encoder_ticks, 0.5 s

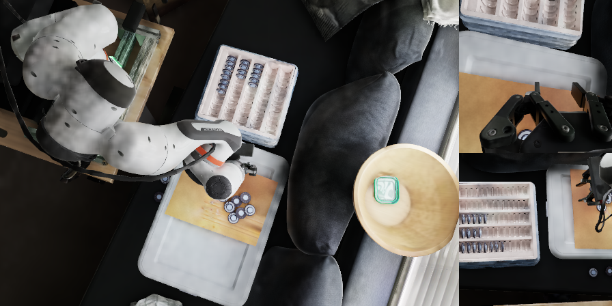R joints -51 47 31 -126 -1 161 52, 502 -75 -86, 6 40 -91, 98 15 13, 53. Camera 553 -318 1200, -7 20 -98, 94 34 0
1464,2588,2402,614,2042,3879,2642,53

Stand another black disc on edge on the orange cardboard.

1409,2733,2367,919,2165,3632,2767,53
